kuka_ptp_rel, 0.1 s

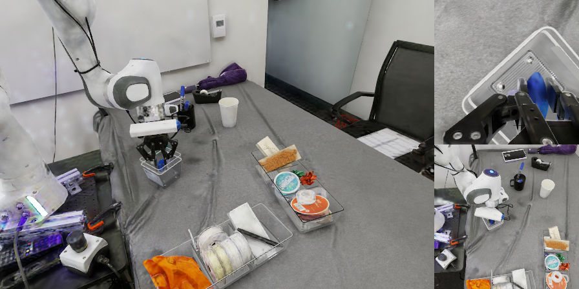R joints 4 9 -6 -157 -31 158 -45, 360 -27 65, -8 -21 -97, -95 32 1, 23. Camera 254 -734 610, 34 75 -57, 89 -45 -6

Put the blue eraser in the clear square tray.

PTP_REL {A1 -0.04, A2 -0.09, A3 0.09, A4 -0.04, A5 0.42, A6 -0.06, A7 -0.13}
GRIP(0.4)
